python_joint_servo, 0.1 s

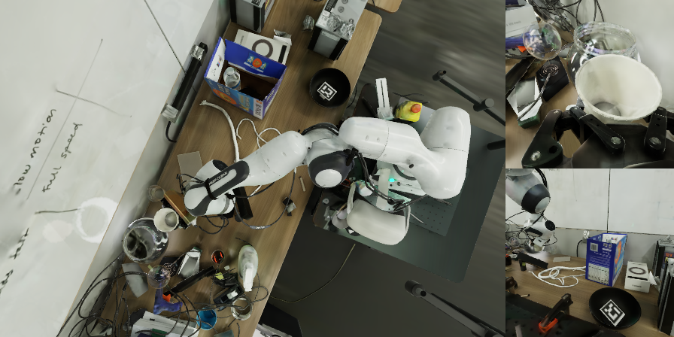R joints 14 85 42 -56 55 172 66, 700 547 106, 35 78 -51, 91 -42 -2, 80. Camera 441 323 1407, 3 -7 -100, -91 -41 0
arm.servo_j([0.246, 1.476, 0.740, -0.983, 0.962, 3.010, 1.152])
arm.gripper.move(0.080)

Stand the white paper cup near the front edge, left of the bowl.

arm.servo_j([0.228, 1.442, 0.736, -1.047, 0.970, 3.035, 1.138])
